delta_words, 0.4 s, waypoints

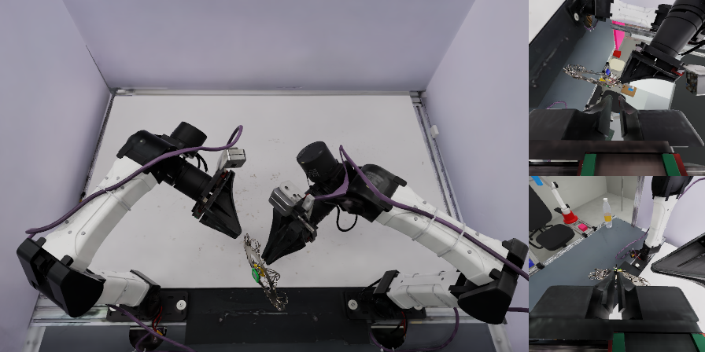R 9 616 201, -74 19 -65, -65 4 76, 2. L -55 615 255, 84 36 -41, 38 -92 -5, 13. Camera 946, 0 86 52, 100 0 0

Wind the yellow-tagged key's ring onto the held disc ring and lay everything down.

R right 13 down 10 away 27 tipaway 2 cw 9 close 2 L left 23 away 48 tipaway 1 ccw 12 close 1
